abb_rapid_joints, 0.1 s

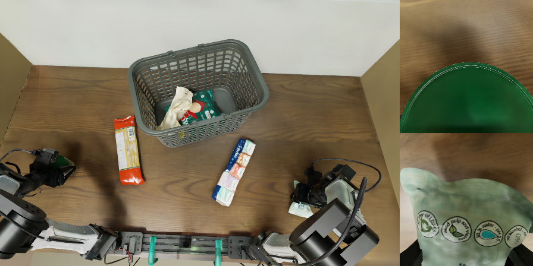R joints -45 96 49 -45 0 -32, 174 -427 26, -2 2 -100, -24 -97 -1, 53. L joints 60 106 57 -29 39 71, 258 488 46, 62 -17 -77, -25 -97 1, 74. Camera 70 -45 893, 38 1 -93, 4 -100 0
T_ROB_R: MoveAbsJ [-45.4,96.2,49.0,-44.8,-0.5,-32.2], vmax, fine, tool0;
T_ROB_R: g_MoveTo 52.9;
T_ROB_L: MoveAbsJ [59.7,105.9,56.9,-29.5,38.7,70.6], vmax, fine, tool0;
T_ROB_L: g_MoveTo 74.2;

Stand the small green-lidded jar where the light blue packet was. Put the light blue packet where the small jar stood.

T_ROB_R: MoveAbsJ [-45.5,96.2,49.4,-44.4,0.0,-32.2], vmax, fine, tool0;
T_ROB_R: g_MoveTo 46.1;
T_ROB_L: MoveAbsJ [60.1,105.0,56.3,-29.3,40.2,70.7], vmax, fine, tool0;
T_ROB_L: g_MoveTo 67.3;
